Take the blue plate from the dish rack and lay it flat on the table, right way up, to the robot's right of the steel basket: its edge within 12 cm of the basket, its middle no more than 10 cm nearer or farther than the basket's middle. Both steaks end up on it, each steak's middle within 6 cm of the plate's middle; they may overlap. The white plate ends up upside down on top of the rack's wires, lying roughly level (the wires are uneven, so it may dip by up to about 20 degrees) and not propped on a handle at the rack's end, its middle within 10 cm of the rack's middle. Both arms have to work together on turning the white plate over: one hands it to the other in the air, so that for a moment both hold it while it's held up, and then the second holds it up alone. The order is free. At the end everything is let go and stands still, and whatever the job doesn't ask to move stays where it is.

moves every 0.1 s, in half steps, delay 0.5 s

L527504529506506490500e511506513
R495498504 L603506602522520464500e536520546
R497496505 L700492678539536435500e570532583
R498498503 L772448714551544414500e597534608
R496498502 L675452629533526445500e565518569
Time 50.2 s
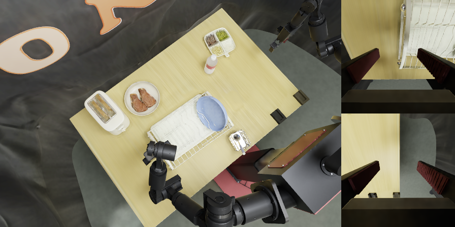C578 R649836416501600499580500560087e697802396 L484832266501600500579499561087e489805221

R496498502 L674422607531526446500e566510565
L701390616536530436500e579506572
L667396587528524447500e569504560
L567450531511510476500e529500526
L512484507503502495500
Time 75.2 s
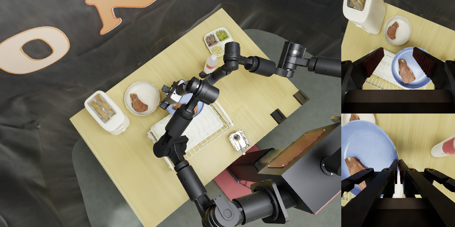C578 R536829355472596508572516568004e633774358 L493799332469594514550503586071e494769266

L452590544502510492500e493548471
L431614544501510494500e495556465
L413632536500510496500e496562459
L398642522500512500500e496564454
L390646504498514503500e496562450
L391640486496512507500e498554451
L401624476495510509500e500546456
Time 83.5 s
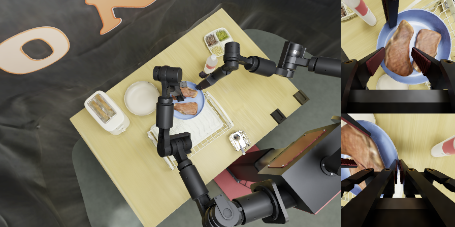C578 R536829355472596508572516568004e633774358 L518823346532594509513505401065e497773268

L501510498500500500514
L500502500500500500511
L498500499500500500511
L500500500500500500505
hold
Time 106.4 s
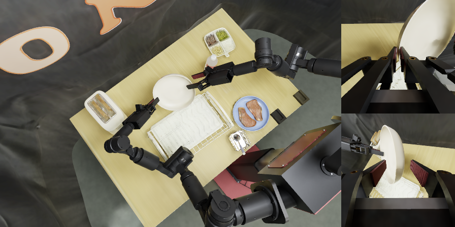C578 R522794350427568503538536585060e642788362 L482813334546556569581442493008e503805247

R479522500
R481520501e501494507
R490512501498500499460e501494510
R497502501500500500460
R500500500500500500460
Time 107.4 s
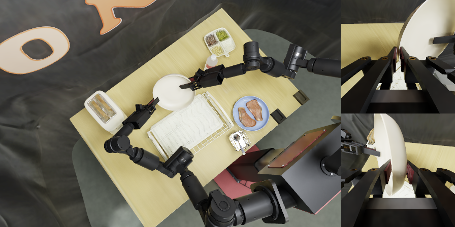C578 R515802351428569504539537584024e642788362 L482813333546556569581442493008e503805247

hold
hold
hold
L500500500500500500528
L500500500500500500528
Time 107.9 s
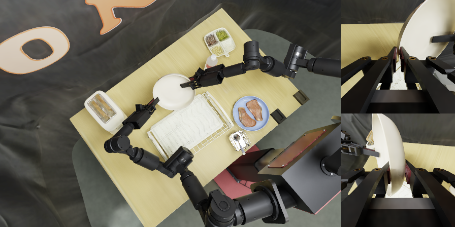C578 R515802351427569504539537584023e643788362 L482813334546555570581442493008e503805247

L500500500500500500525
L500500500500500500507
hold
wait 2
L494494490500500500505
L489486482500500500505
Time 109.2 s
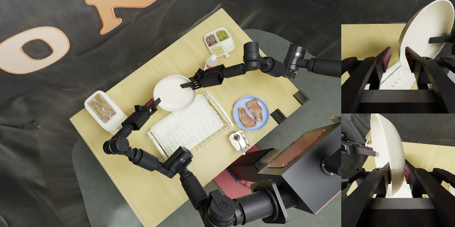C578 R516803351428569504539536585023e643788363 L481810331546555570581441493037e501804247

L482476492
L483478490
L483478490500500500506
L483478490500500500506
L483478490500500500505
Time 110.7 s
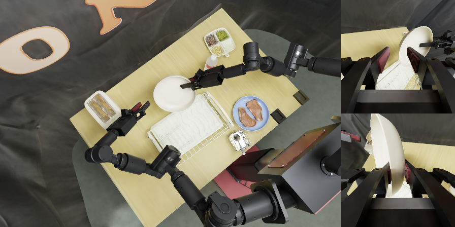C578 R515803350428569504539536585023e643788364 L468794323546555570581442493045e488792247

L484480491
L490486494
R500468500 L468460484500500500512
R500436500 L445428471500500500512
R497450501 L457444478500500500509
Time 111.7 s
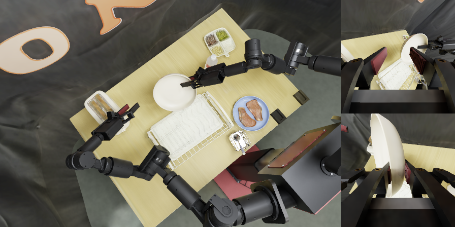C578 R515795350427569503538536585023e641783365 L456777317545555571581441494058e477779245

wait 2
R496500502504498500490e499498502
R484504512520494505490e502500504
R471506523542488510490e509504508
R459506527563482515490e514508512
R452500519579474519490e517510514
R451492497592466520490e521512519
R453488464603458521490e522510522
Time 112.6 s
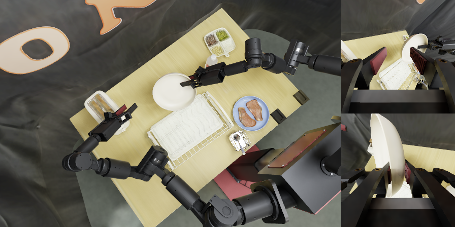C578 R514795351427568506536532588023e641783366 L456777317545555570581441494058e476777245

R463490424612450522490e526510524
R481500383613442523490e526510526
R504520346610438521490e528508527
R532546323606436519490e526506526
R556568316598436518490e523504524
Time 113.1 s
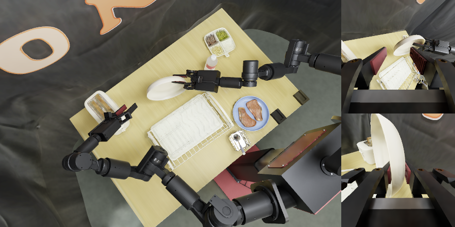C578 R501793352412540525509464593023e645785370 L456777317545555570581441494058e476777245

R574584328583440515490e521502523
R582588356569450512490e517502519
R573576392550462510490e513500514
R547548437529476505490e508500509
R519520479512490502490e504500505
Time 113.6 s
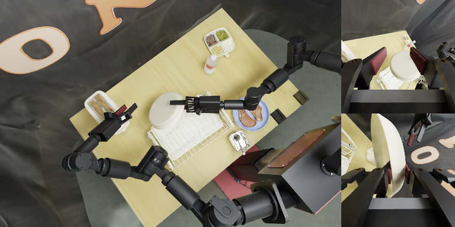C578 R502797317401511497489405528022e651786375 L456777317545555570581441494058e476777245

R503504499
hold
hold
hold
hold
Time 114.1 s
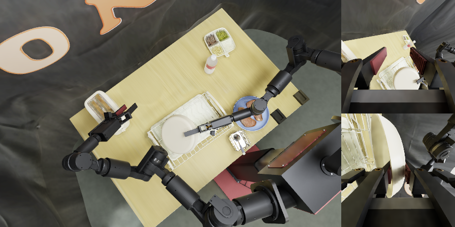C578 R519814288406511466496402480022e654787379 L456778317545555570581441494058e476777245

R499504502
R499510502
R499520502
R500526500
R500530500
R501528498
R502526501500502496505
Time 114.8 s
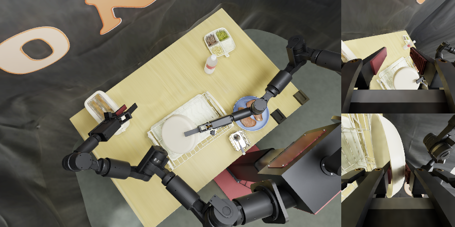C578 R518815288406511467496402479022e655787379 L456778317545555570581441494058e476777245

R503522502501504494500
R509516505502504485528
R514518508501506478528
R515516511500506479525
R514516508500504484508
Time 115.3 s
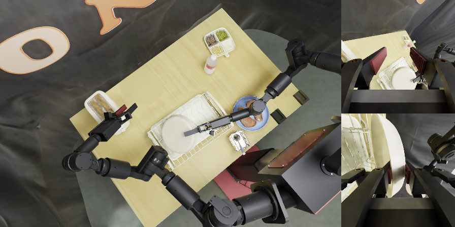C578 R518822289406511467496403478022e656790378 L456778317545555570581441494058e476777245

R513524510502504485507
R513524510501506487505
R513524510499504486506
R514524508499504486500
R513524510501504487500
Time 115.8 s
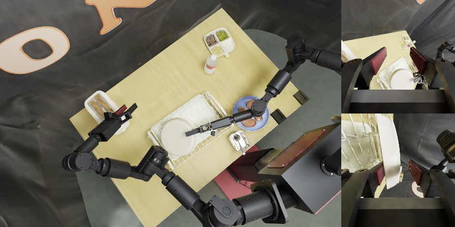C578 R521826290408525471480404479052e650781380 L456778317545555570581441494058e476777245

R512524507500502488500
R510524506497502489500
R511526509498502487500
R512526507500502488500
R510526506499502490500
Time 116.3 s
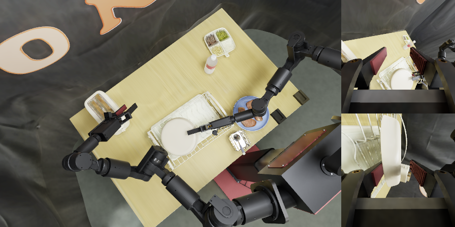C578 R525832293410537475468408479058e648775381 L456778317545555570581441494058e476777245

R510526506499502490500
R509528508496502491500
R510526506496502491500
R510528506498502492500
R515522506497500494500
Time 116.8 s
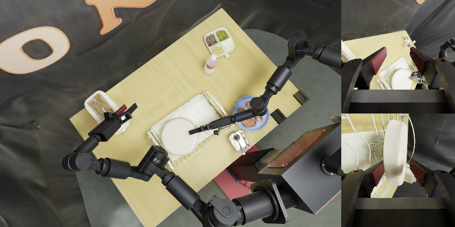C578 R528839294414545476459411481058e646772381 L456778317545555570581441494058e476777245

R518518508496500495500
R521512512
R525506509498500496500
R527500509
R526496510
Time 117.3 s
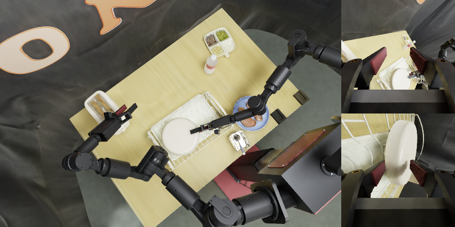C578 R530845295417551475452414483058e647771382 L456778317545555570581441494058e476777245

R529486510
R531476511
R535446511
R539418513
R533422512
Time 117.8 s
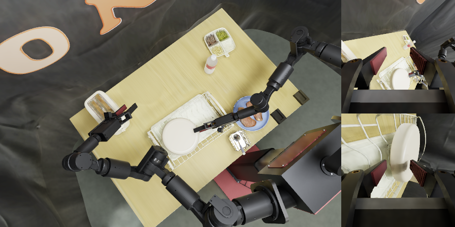C578 R536845297418552474450414485058e649769387 L456778317545555570581441494058e476777245

R524438511
R512468507
R502490504
hold
hold
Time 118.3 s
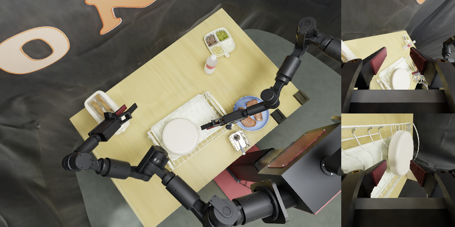C578 R545832299419552474450415485058e652762392 L456778317545555570581441494058e476777245

hold
hold
hold
hold
hold
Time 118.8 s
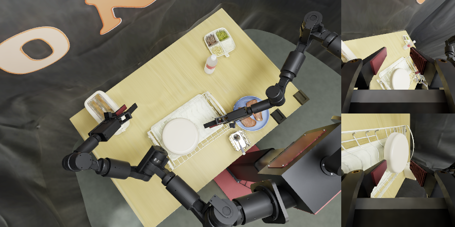C578 R547828300419552474450415485058e653757394 L456778317545555570581441494058e476777245

hold
hold
hold
hold
hold
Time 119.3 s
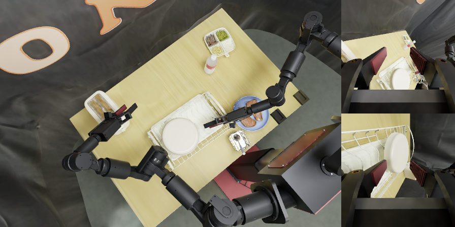C578 R547828300419552474450415485058e653757394 L456778317545555570581441494058e476777245

hold
hold
hold
hold
hold
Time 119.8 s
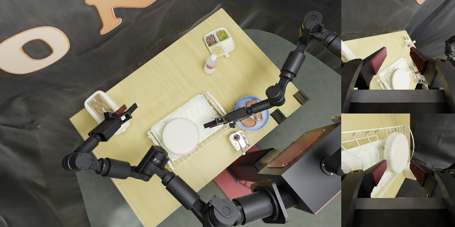C578 R547828300419552474450415485058e653757394 L456778317545555570581441494058e476777245

done
